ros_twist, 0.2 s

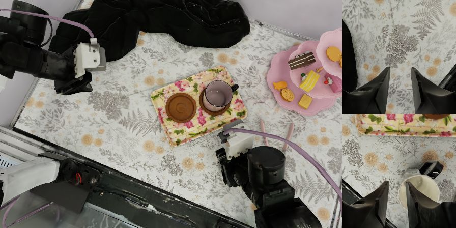R 210 -128 176, 42 46 -78, 71 -70 -3, 26. L 262 273 224, 28 -49 -82, -86 -51 1, 30. Camera 153 2 765, 19 8 -98, 36 -93 0

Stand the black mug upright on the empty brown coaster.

right_twist: {linear: {x: -0.033, y: -0.016, z: 0.002}, angular: {x: -0.02, y: 0.05, z: -0.21}}
right_gripper: {position: 0.026}
left_twist: {linear: {x: -0.003, y: -0.001, z: 0.004}, angular: {x: 0.00, y: 0.00, z: 0.00}}
left_gripper: {position: 0.030}
